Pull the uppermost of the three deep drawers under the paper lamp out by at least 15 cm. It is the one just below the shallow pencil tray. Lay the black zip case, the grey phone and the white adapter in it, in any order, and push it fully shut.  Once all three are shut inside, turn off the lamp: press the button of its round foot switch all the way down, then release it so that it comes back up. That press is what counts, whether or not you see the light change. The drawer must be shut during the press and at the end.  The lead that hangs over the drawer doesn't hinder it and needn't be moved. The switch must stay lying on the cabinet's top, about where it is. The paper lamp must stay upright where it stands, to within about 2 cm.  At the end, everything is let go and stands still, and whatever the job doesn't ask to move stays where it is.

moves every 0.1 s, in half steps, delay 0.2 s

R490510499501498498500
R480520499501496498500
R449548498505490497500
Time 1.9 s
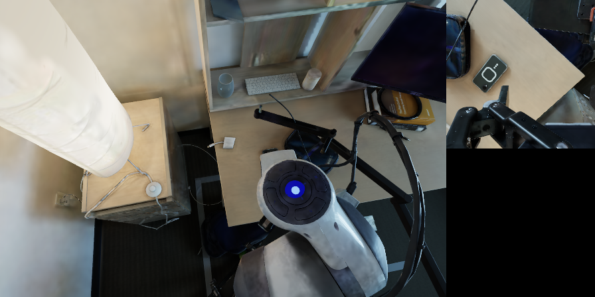C568 R539646270523597509437522426088e571571153

R423574497507484495500
R395602496509478492500
R379622493511476491500
R372630495512474489500
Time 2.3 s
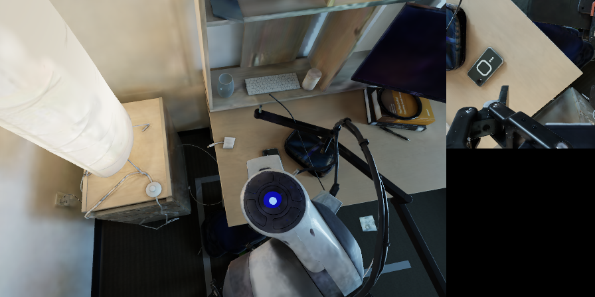C568 R528656270523596514444525421088e569569157

R372634495513474488500
R372634498515472489500
R372632501513472491500
R372634501513472491500
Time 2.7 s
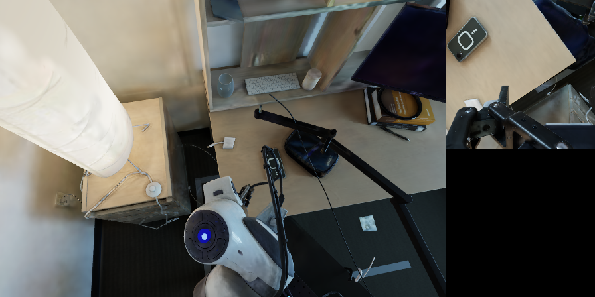C568 R508676268524594525457533416088e560565168

R370634501513474491500
R367638501513474491500
R361638504515474492500
R357640509515474492500
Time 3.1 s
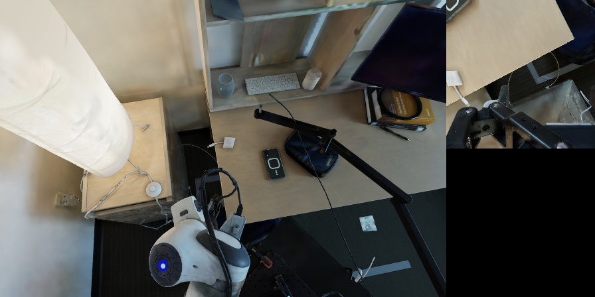C568 R492692267524591534470541414088e546563182

R355644512517474493500
R352646512517476496500
R349650512520476499500
R349652512523476498500
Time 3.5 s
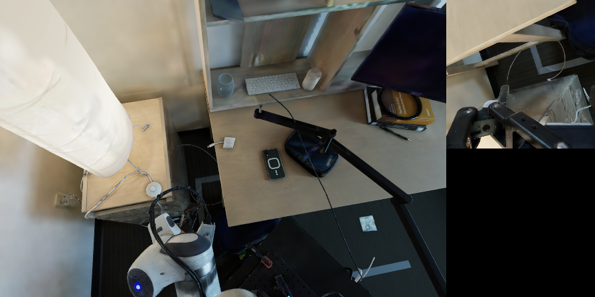C568 R474711266522586546485549414088e527567200

R352652515525476498500
R354652516530476499500
R355652518533476499500
R358652520537476503500
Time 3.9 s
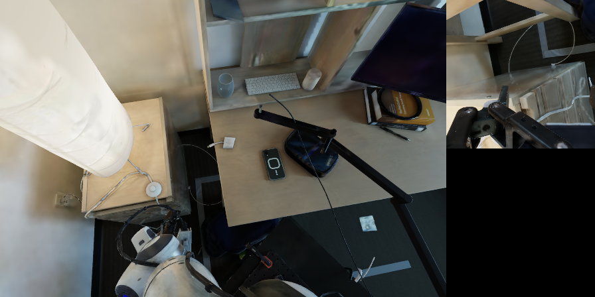C568 R454732266515581557497558419088e505582214

R360652522539476504500
R361654523543474508500
R361654523545474510500
R368652524548476512500
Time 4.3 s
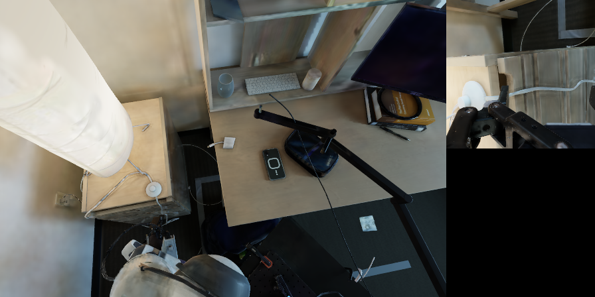C568 R435753266506570571506571430088e486603217

R374646523551476515500
R390628524547480516500
R402612521544482517500
R425580520532486515500
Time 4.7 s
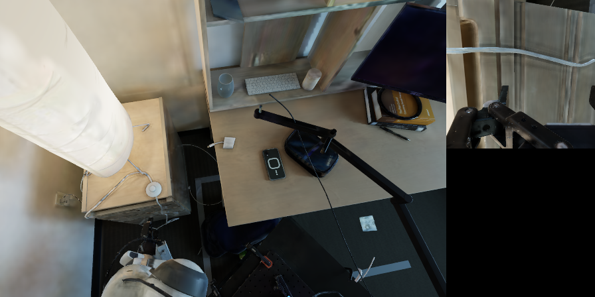C568 R419773267493553585510585448088e472629212

R442556518526488512500
R459528517518492510500
R471510515512496508500
R481498513509498505500
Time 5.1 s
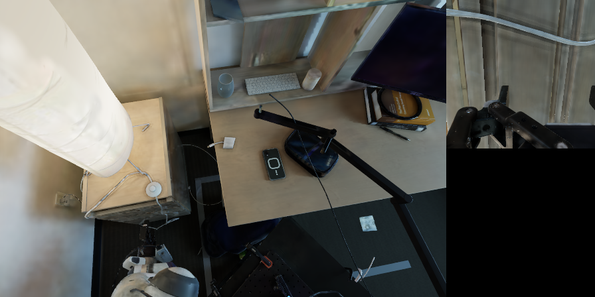C568 R411785268486541590508591460088e468647207

R485494511507498504500
R491494508506498502500
R493494505
R496496502
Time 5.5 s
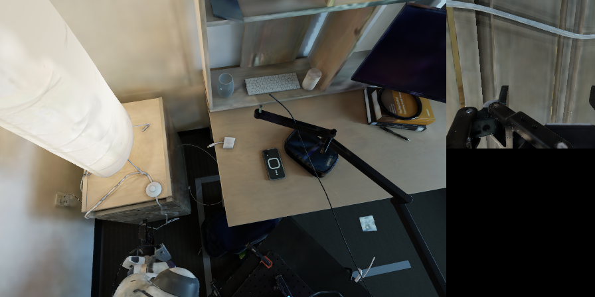C568 R410785269486539591507592461088e468650206

hold
hold
hold
hold
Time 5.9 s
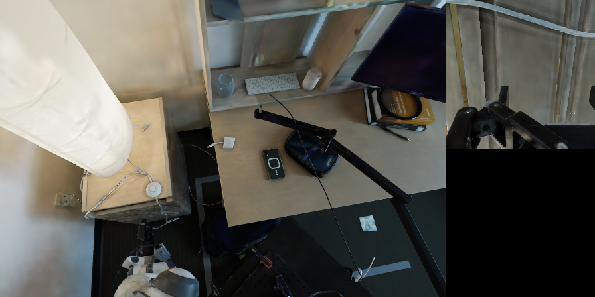C568 R409785269485537591507593463088e468651206

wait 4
R500502513502500501500
R496502526504500501500
R494502540510500501500
R492506549511500502500
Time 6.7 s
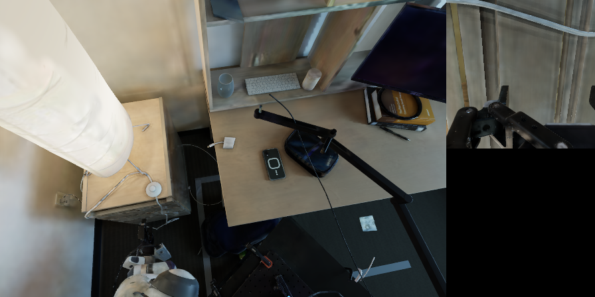C568 R409784271484536592506593464088e468652206

R492508546510500501500
R492510543507500501500
R491508537
R493508536
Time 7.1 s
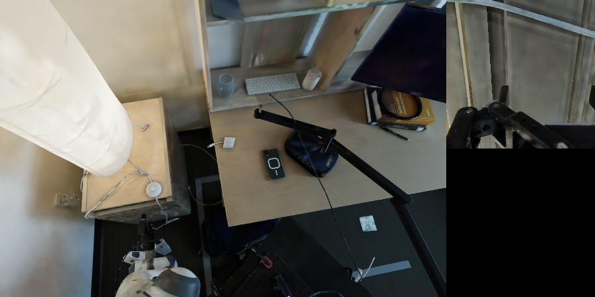C568 R408784277483531594505595469088e469655206

R495508530
R496508529
R498510524
R499510520
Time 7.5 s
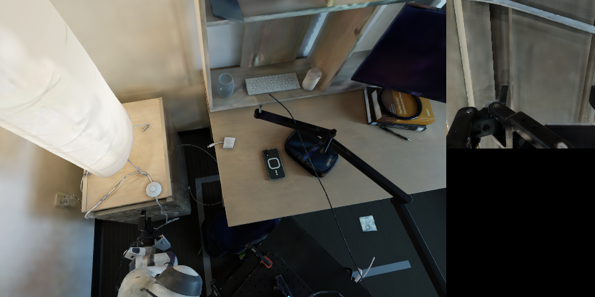C568 R407784281483529594504596472088e470657207

R498514517
R498518517
R500524516
R498530514497500495500
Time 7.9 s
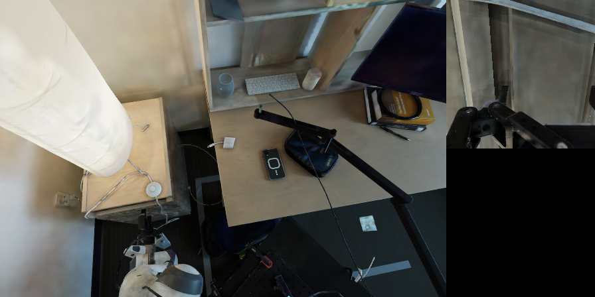C568 R406784283483528594503596472088e470659208

R500532513497500495500
R499534510497500495500
R499528507495500496500
R499522504494500495500
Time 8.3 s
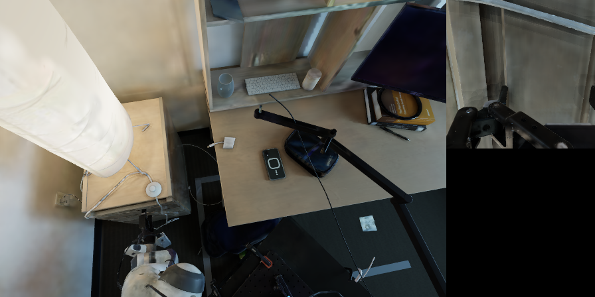C568 R406787284483528595503596472088e471661208

R503526497494500495500
R505530488494500495500
R508534470492500493500
R511538454492502493500
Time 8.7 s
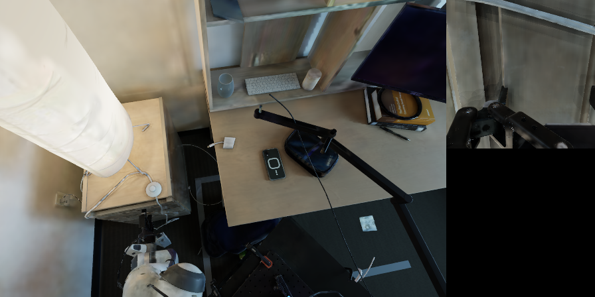C568 R406787284483527595503596473088e471663207

R516538421490504494500
R521538394487508494500
R526538356484510494500
R532538329480512493500
R536538309477514493500
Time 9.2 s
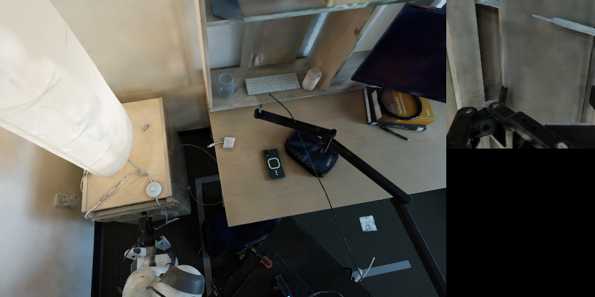C568 R407787278485525596502597475088e470663204

R536538299473514495500
R536538299473514495500
R535538303470512495500
R536538312470512495500
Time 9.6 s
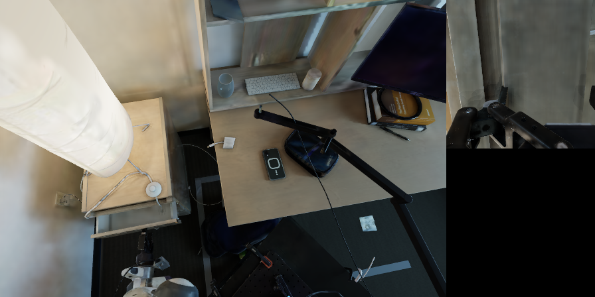C568 R411787256493527596500596473088e468660197

R535538319471512496500
R533536327471512496500
R532536335471512496500
R532536340471512496500
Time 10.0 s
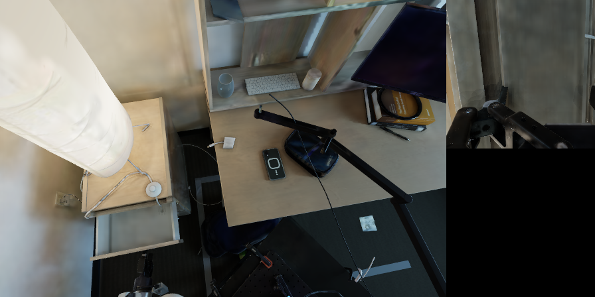C568 R414787234499531595499595469088e466658189

R531536345473512498500
R526532369476512498500e498494456
R523526393479510497500e499490462
R520506419480508499500
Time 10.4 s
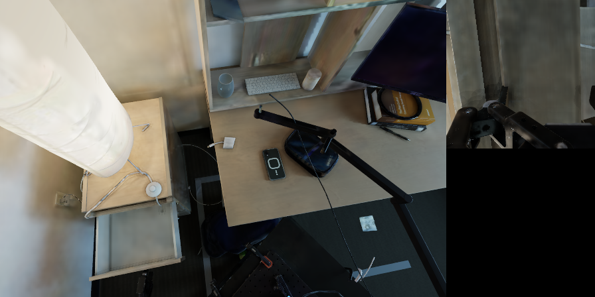C568 R417787215503536593497593464088e466657182

R515484439481506497500
R514476444483506498500
R517468443486504498500
R522466447490504496500
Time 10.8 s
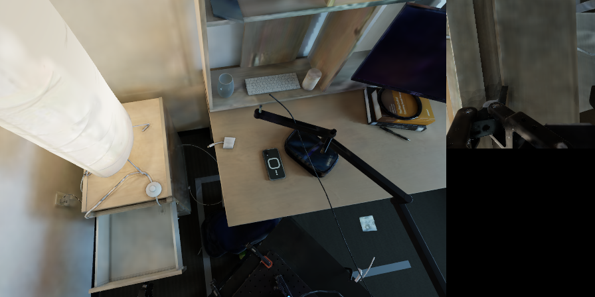C568 R418786206504540592496592460088e466655178

R523468452491504495500
R523474467494504495500
R521478479495504496500
R520480489495506496500
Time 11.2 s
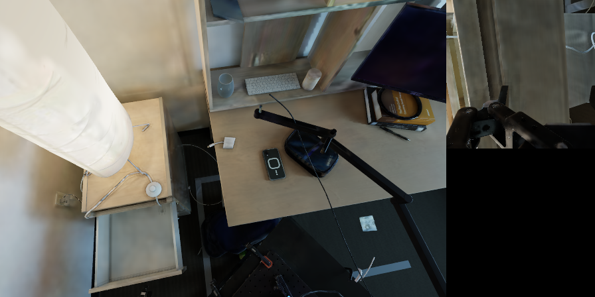C568 R418784199504543590496590457088e465652177

R519482493495506496500
R518482494497506495500
R517482493497506495500
R512482495497504497500
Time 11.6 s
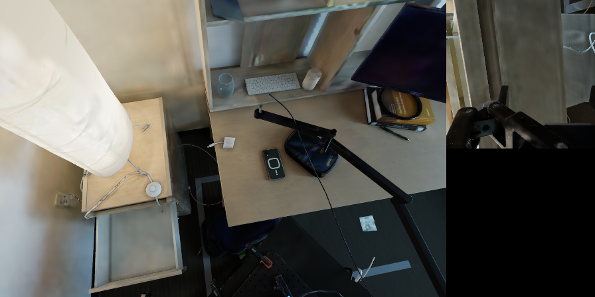C568 R419784199504543590496590457088e465651176

R508486497
R505492497
R504500498
R503506500
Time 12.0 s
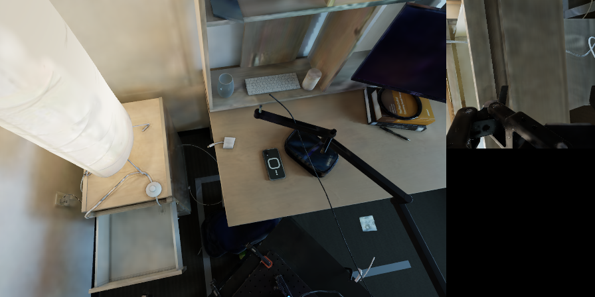C568 R420781198506544590496590457088e465649176

R502508501
R499508502
R497506500
R497506500
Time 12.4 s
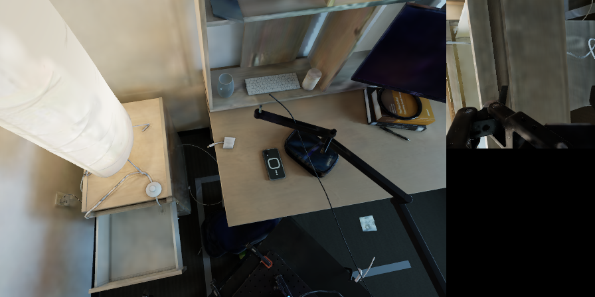C568 R421781198506544590497590457088e465648176

R496506499
R496506499
R496506499
R496506499
R496504499
R497504500
R496500499497492497500
R491496498497486495500
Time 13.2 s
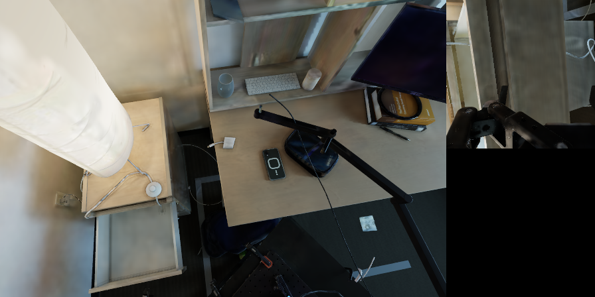C568 R421781198507544589497590456088e465648177

R485484495489468488500
R482470493483452480500
R484452497478440476500
R489434501475436473500
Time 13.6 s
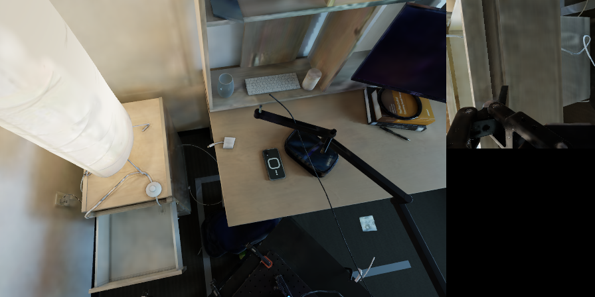C568 R418782196496550587507587451088e465643179

R506414521474444475500
R520400538476452476500
R539390562477470480500
R551384579482484484500
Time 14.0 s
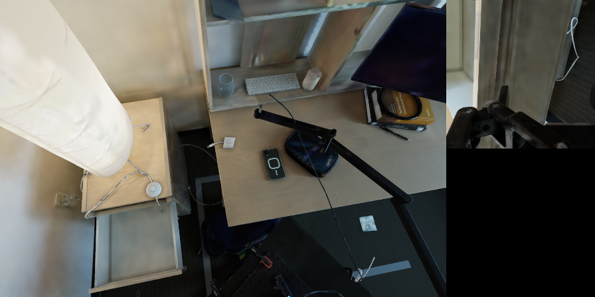C568 R416775197482562576529577444088e467628188

R565376593483498486500
R571372598485504487500
R583366606488510487500
R594362608490516484500
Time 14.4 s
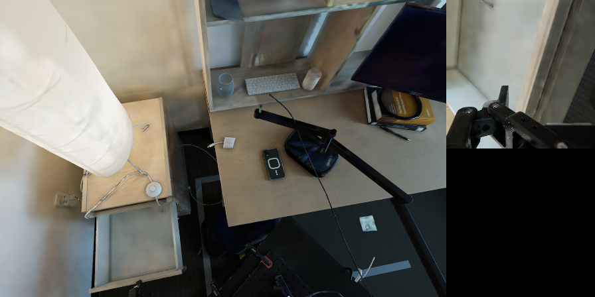C568 R422761211486570570533570436088e475609199

R607360611497524479500
R616358611501528477500
R627364607511532472500
R634370602519536469500
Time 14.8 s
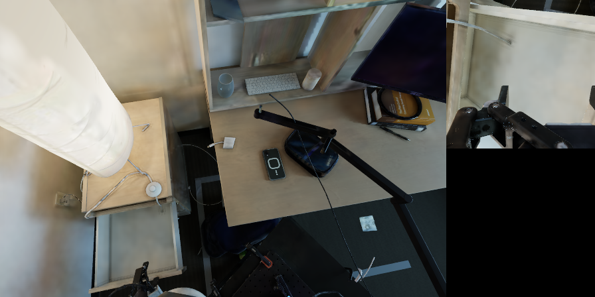C568 R433747227500573569531565431088e485595205

R644382606522540466500
R648392607523542464500
R647412617511538469500
R647428624498536477500
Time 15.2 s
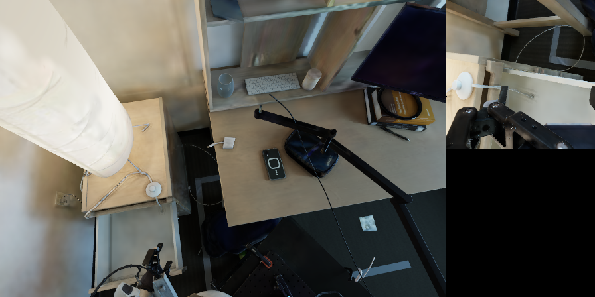C568 R452731243525565572526567431088e495585207

R643444634479532487500
R640456637467528495500
R632470641451524508500
R626480638442520516500
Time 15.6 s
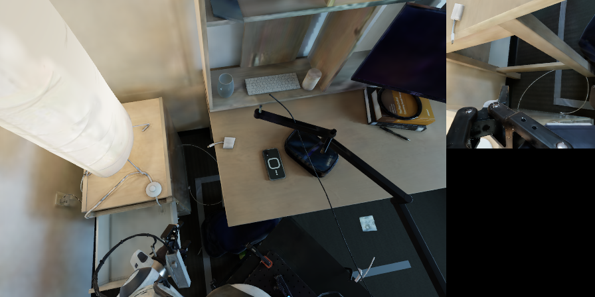C568 R472725263543565562519561423088e505580212

R619486637436518522500
R611490638435514523500
R600492642441514523500
R589494648446514520500
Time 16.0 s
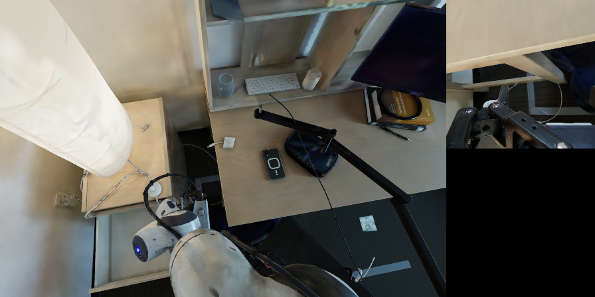C568 R492725285543584532504534406088e520576220

R579494656458514512500
R573498661468514504500
R555496666482514493500e489574589
R537492672492512488500e472584587
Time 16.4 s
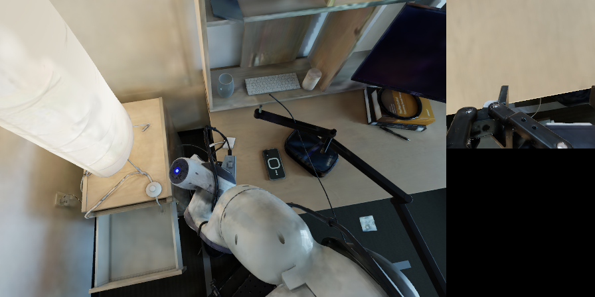C568 R509721308538592509493512401088e528579229

R504496673494504492500
R480498673489496498500
R464506651483492504500
R460510635482488508500
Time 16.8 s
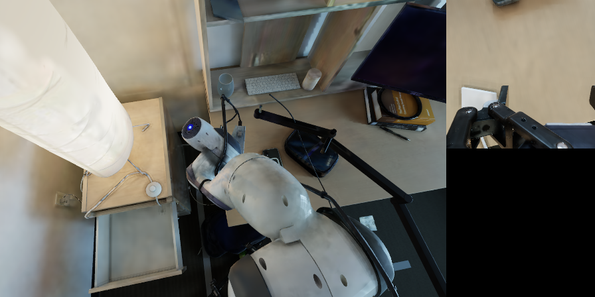C568 R514719332540591505489510401088e528590240

R466514600484490510500
R471514573485492508500
R479512543488496505500
R483506522492496503500
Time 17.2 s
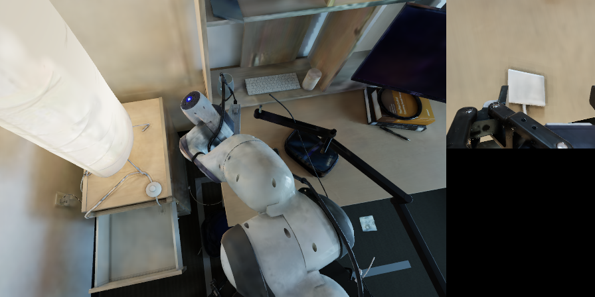C568 R510720349536593501493503400088e526602250

R484502510493498502500
R487498502494498500500
R490496499
R491496498
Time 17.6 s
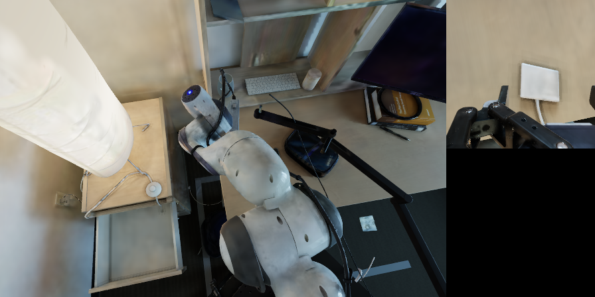C568 R509721352536593500494502400088e526606252

R491498498
R494500498
hold
hold
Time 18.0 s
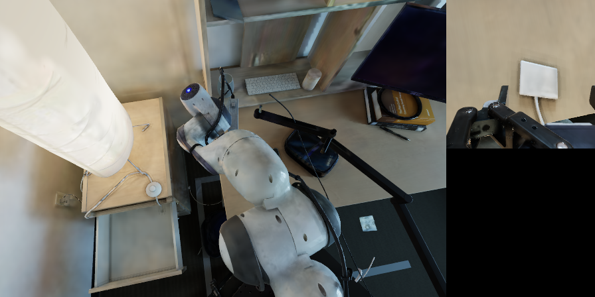C568 R508721351536593498495500400088e526607252

hold
hold
hold
hold
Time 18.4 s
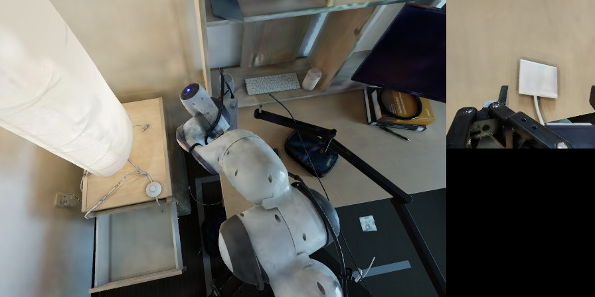C568 R508721351536593498495500400088e526607253

R507512501
R511524502
R519544503500498500500
R523558504
R521560510
R516554512504496501500
R512544513504496501500
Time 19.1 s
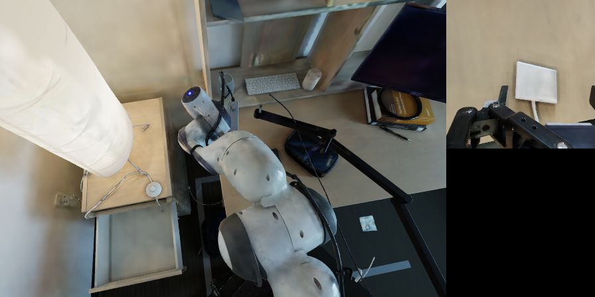C568 R510727350536593496495498400088e526610254

R511538515506496502500
R508530515506496502500
R511526515504496501500
R509516513
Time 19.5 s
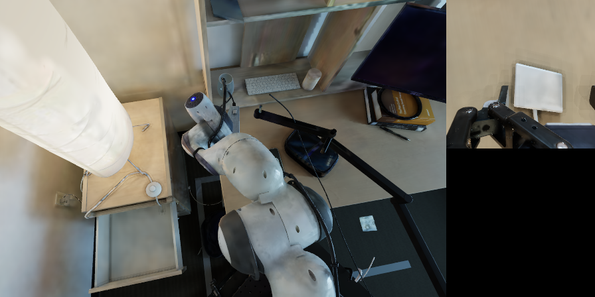C568 R511734350536593496495498400088e526613255

R508510515506496500500
R507506517506496500500
R508504515506496500500
R508504515506498500500
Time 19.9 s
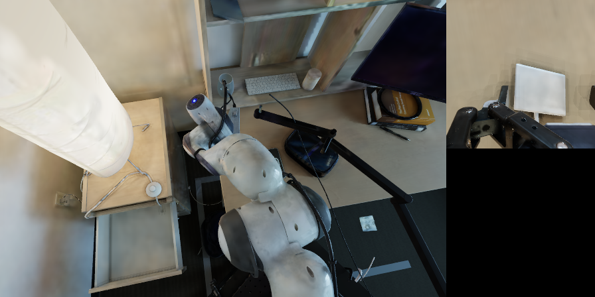C568 R511735350535593496495497400088e526614255

R507504514506498500500
R508504512
R506502508
R505502504
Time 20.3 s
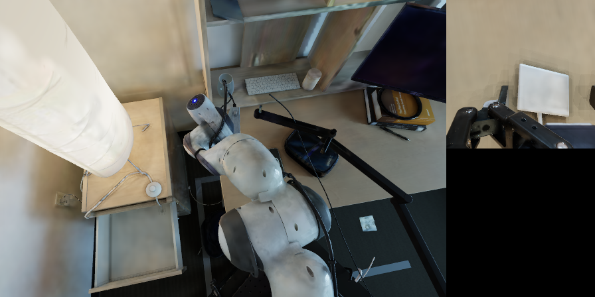C568 R512735351535593498496499400088e526614256

hold
hold
hold
R498498496
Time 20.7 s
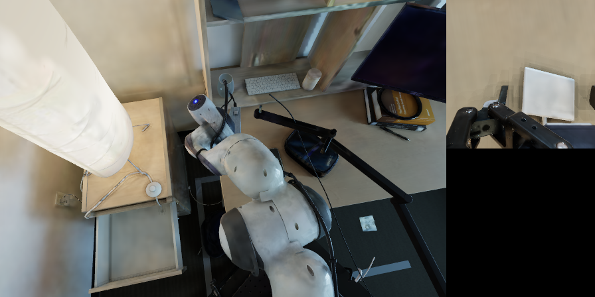C568 R512736352536593499497500400088e526614256

R498498496
R498498496
R498498496
R498498496
R498498496
R498498496500500500460
R500498497500500500460
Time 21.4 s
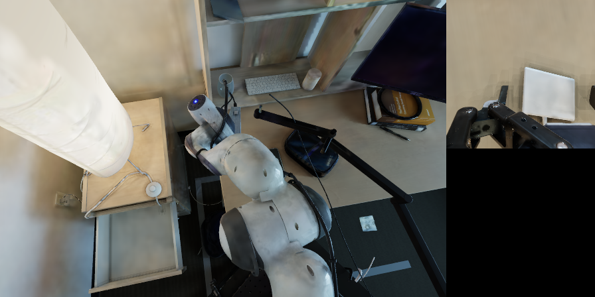C568 R512736352536593499496500400087e526614256

R500498497500500500460
R500498497500500500460
R500498497500500500460
R500498497500498500460
